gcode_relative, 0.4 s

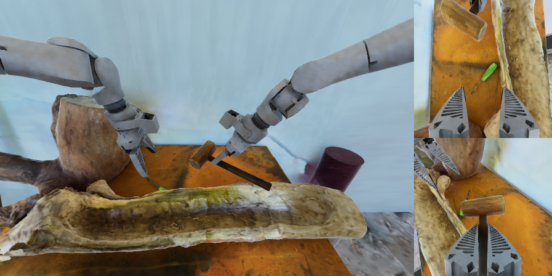R 365 -21 198, 29 47 -83, 82 -57 -3, 25. L 349 244 202, 17 -14 -97, -98 1 -18, 108. Base. Camera -116 24 581, 86 -1 -50, -1 -100 1

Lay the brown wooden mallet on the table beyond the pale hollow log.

T1 G91 G1 X30.7 Y-32.0 Z-15.7 A1.3 B2.0 C-1.5 S0.0
T2 G91 G1 X1.2 Y-5.5 Z-17.0 A0.0 B0.1 C-6.4 S97.8
